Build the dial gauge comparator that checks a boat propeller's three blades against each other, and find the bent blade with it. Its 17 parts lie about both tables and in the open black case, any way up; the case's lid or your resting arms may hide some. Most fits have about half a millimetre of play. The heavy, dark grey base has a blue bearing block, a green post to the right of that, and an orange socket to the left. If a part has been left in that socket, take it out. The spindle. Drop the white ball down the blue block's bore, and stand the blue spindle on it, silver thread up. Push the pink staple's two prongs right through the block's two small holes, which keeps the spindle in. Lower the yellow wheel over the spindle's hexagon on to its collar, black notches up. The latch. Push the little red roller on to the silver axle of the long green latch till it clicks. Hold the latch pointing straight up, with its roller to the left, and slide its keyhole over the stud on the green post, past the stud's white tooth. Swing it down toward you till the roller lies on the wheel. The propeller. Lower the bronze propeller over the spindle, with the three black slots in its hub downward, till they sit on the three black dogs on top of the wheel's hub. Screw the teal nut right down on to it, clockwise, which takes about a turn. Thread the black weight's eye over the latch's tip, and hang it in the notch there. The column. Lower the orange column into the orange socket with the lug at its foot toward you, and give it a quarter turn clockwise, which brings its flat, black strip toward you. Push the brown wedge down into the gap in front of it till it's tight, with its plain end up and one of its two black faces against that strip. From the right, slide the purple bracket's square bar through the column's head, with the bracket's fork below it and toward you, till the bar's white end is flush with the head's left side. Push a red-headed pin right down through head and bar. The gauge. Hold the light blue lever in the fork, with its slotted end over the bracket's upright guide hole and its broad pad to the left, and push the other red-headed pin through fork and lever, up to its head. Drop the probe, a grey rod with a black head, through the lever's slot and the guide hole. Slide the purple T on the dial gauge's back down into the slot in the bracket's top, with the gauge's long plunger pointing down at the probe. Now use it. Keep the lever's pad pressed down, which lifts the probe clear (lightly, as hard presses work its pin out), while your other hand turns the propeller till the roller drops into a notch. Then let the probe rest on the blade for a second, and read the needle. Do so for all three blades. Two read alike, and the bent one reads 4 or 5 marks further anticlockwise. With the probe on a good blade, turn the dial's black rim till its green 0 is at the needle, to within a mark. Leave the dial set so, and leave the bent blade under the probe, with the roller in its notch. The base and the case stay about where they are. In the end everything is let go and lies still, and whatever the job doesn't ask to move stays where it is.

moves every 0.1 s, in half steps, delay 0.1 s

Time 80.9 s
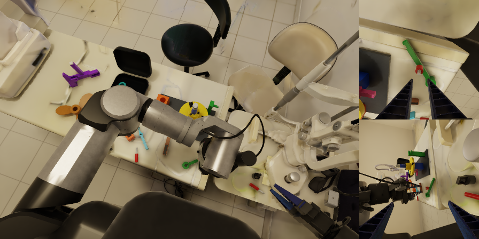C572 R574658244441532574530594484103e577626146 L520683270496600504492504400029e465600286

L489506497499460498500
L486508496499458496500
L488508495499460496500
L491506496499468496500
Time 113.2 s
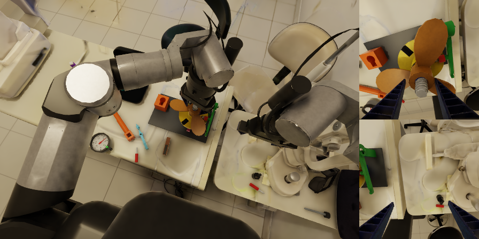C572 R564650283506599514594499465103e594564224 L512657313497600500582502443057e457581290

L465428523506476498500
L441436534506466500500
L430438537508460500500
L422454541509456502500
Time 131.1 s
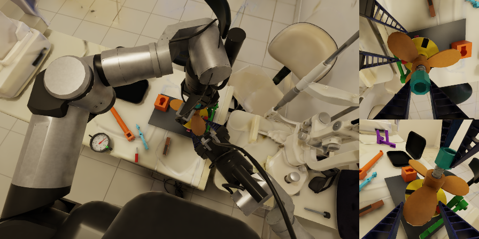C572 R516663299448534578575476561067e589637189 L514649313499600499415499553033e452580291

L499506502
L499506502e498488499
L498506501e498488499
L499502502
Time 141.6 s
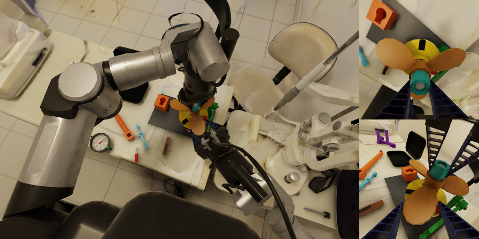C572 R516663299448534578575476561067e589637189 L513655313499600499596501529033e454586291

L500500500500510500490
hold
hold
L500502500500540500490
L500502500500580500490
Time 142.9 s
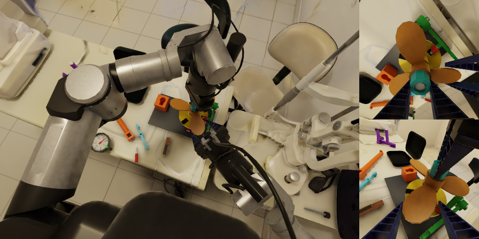C572 R516663299448534578575476561067e589637189 L513656314499600499537500407033e457586290

L502504499499592498490
L500500500500500500490
R505500503 L500500500500500500490
L501500502500524500490
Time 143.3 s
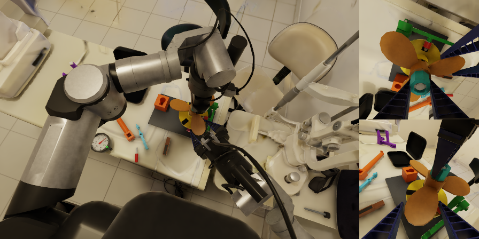C572 R515663299448534578575476561067e589637189 L513656314499600499502499400034e457586290

L500500500500512500490
hold
hold
L500500500500500500514
L500500500500500500513
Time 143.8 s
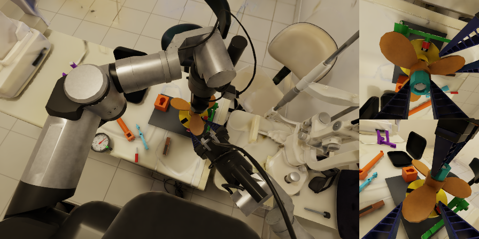C572 R515663299448534578575476561067e589637189 L513656314499600499495499400034e457586290

L500500500500500500512
hold
hold
hold
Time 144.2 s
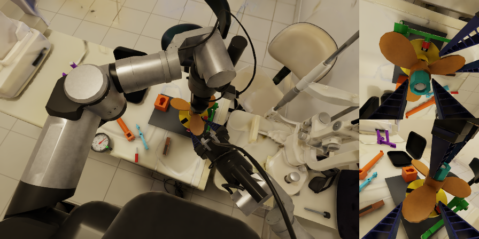C572 R515663299448534578575476561067e590636188 L513656314499600499494499400046e457586290

hold
R521486471 L500470500
R539474441 L499438502
R532480439498500501500 L499448504
R522494454496500499500 L497478503
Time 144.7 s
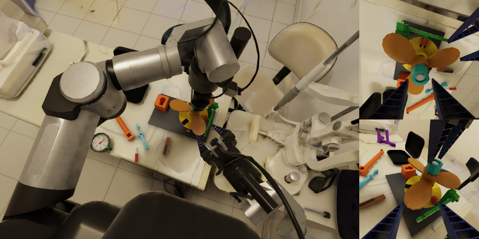C572 R521660292449535579575474560067e593631182 L513649314499600499494499400046e457583290

R527528463492502488500 L487500504
R536558465487504477500 L481506506e478484504
R541582463480504468483 L458534512e456496513
R543588461479504462483 L436554523
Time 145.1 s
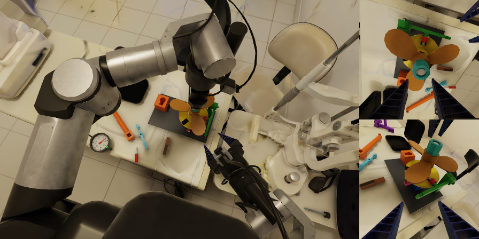C572 R529668285456546577573468560064e595627177 L510649315500600499494499400046e453581291

R532578466476500461490 L437558518
R519564472473494464500 L449548511
R516544477473490466500e511498568 L463536509500500500540
R517536472470490467500 L469530507500500500540
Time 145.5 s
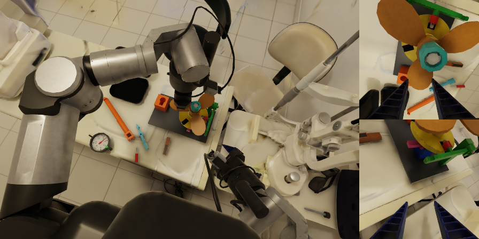C572 R538684279473570566562460567051e595628182 L499659318500600500495500400052e443584293

R527524463466488468500 L477524507500500500540
R531514456464488471500 L477522507498500501526
R549508448463488473500 L487514504498500501514
R557506444462486476500 L494506502
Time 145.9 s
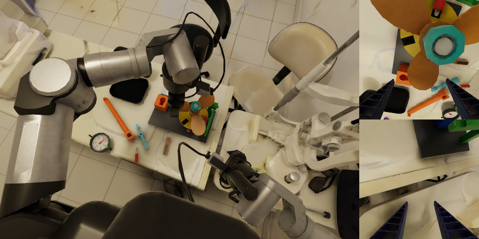C572 R545689271487589545548466581051e598624196 L494663320500600499494499400101e439586294

R578502440460486478500
R585502434460486483500
R591498447464482485500
R584496459470476490500
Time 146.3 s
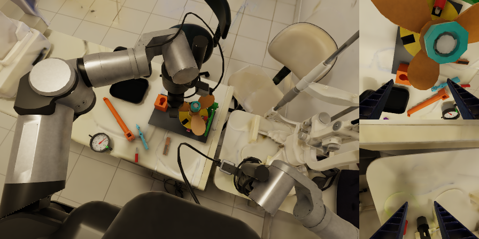C572 R561689258498599517534485593051e602614200 L494663320499600499494499400103e439586294

R567494479479478494500
R549494490487480498500
R532496495490482501500
R526496497492486500500
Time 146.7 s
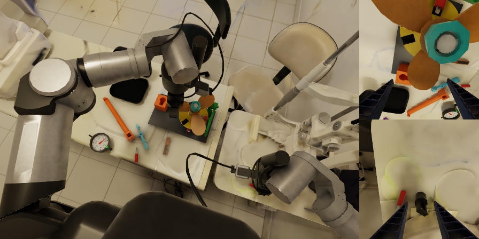C572 R575688254501600503517497598051e605607199 L494663320499600499495499400103e439586294

R512498497496494501500
hold
R494504495
R492504494
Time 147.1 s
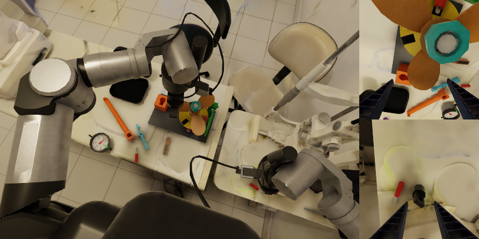C572 R578687254501600501513499599051e606605199 L494663320499600499495499400103e439586294

R493504496
R494504495
R497502497
hold
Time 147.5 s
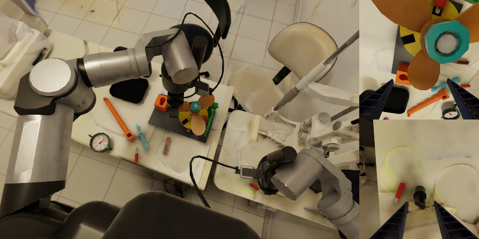C572 R577688254500600501513499599051e605605199 L494663320499600499495499400103e439586294

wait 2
R498514499
R496528499500502500500
R496530499
R500524500
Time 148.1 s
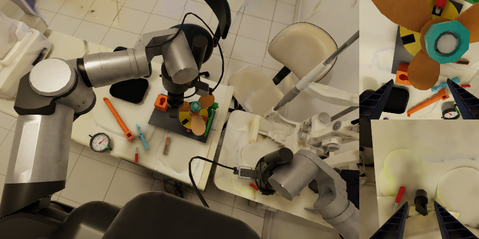C572 R576691253500600500514499599051e605607199 L494663320499600499495499400103e439586294

R502520501
R502520499
R500512500500500500460
R500504500500500500460
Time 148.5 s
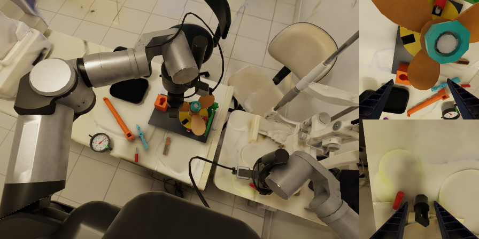C572 R576695253500600500514500599044e604609199 L494663320499600499495499400103e439586294

R501500502500500500463
R501500502500500500475
R501500502500500500475
R501502502500500500474
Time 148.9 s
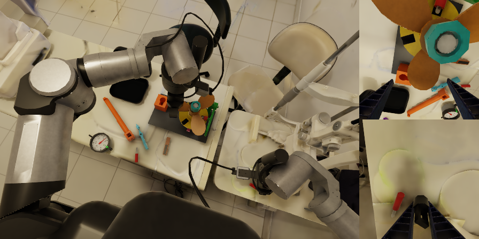C572 R576695253500600500514500599026e604609199 L494663320499600499495499400103e439586294

R501502502
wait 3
R501484502502500499490
R501466504
R498472515508502498490
R493488525515504496490
R478498538523514500490
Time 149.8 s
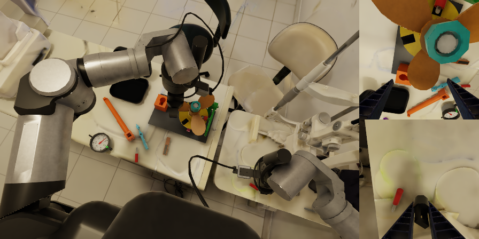C572 R576691255501600504516496599026e605608199 L494663320499600499495499400103e439586294

R466500547528526504490
R464492542522534510490
R467484528513538517490
R473480529512542519490
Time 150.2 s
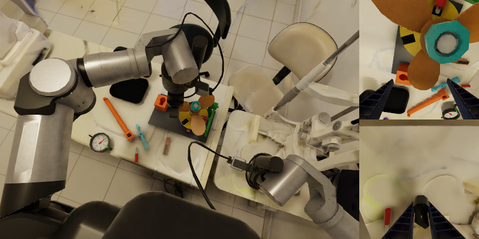C572 R570690263500598519536482591026e604612198 L494663320499600499495499400103e439586294

R475484528512542519490
R475488530512540519490
R478492533513540517490
R482496539513542515490
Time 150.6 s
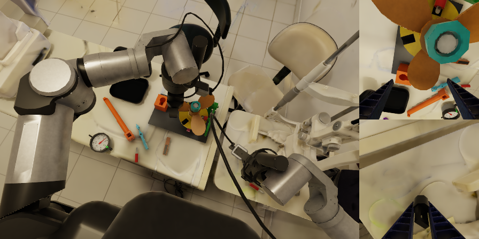C572 R565688269493596529565482574026e603615198 L494663320499600499495499400103e439586294

R480498539511544516490
R484502544504546513490
R486506546499546511490
R486500539489542505490
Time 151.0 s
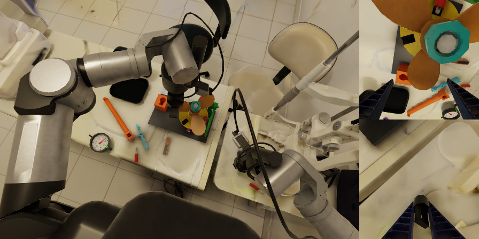C572 R561688277494593535587487548026e598622202 L494663320499600499495499400103e439586294

R485496527478538504490
R485488521470532503490
R489484512465530502490
R492486509469526501490e478464581
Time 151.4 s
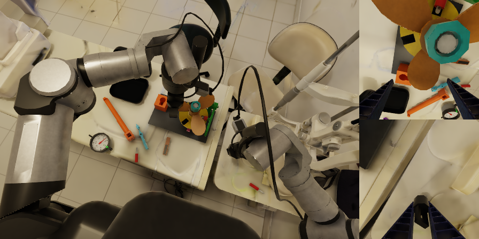C572 R558687281499598518597496524026e591625217 L494663320499600499495499400103e439586294

R493492506471522500490e484456567
R502508508481514499490
R500522506491508498490
R500534500
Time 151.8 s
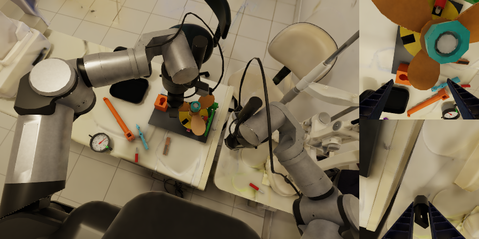C572 R557688282500600501599500511026e587620229 L494663320499600499495499400103e439586294

R501536502e505486503
R502532499e511480503
R508520500
R502510499
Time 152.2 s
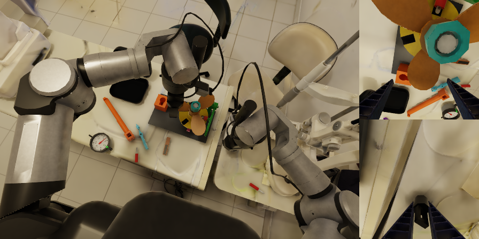C572 R557694281500600500599500511026e587619230 L494663320499600499495499400103e439586294

hold
hold
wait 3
R501500502500500500514
R501500502500500500513
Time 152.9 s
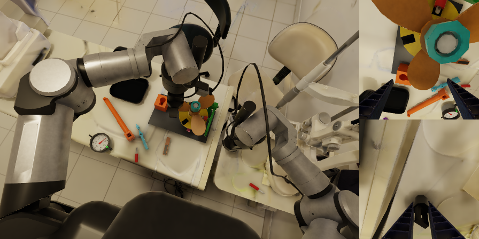C572 R557695281500600500599500510027e587619230 L494663320499600499495499400103e439586294

R500498500500500500511
hold
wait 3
R500468500
R499438498
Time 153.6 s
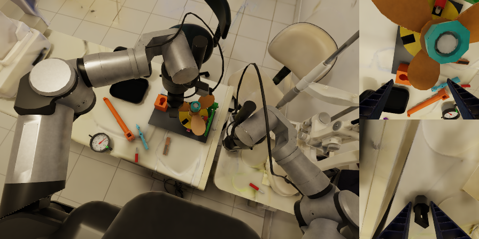C572 R557694281500600500599500510038e588619230 L494663320499600499495499400103e439586294

R498448499
R496474493e518466499
R490496465504500501500e529472479
R487506448508500500500
